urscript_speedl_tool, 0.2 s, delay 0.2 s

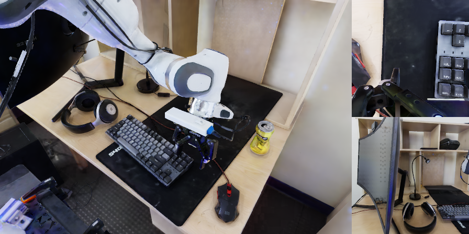R 35 574 439, -21 91 -37, -77 8 63, 88. Camera 638, -1 66 75, 100 2 0

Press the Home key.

speedl(in_tool([0.002, -0.001, 0.002, 0.01, 0.01, 0.00]), a=5)
rq_move(0)
